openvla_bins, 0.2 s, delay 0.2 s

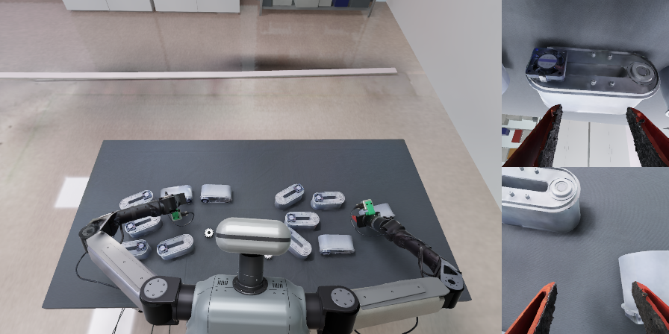R 504 228 1322, -16 -9 98, 97 -18 14, 58. L -359 147 1352, -15 -1 99, -97 20 -15, 57. Camera 1303, 2 -57 -82

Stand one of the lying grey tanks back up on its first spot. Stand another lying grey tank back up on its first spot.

136 132 127 126 128 127 148 135 129 129 129 129 132 149
